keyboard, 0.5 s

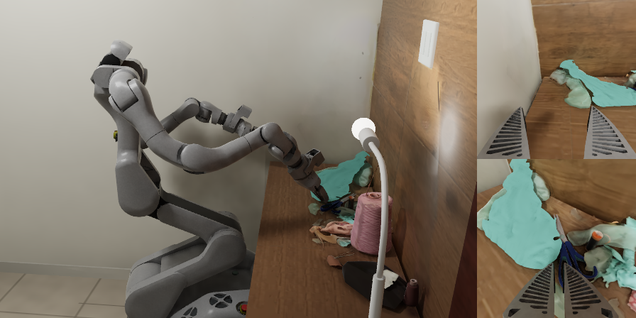R 327 763 1649, 53 77 37, 57 1 -82, 16. L 158 657 2044, 91 40 -2, -3 3 -100, 118. Base. Camera 805, 0 34 94, 100 0 0

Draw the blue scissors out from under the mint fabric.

R> d2 f8 w2
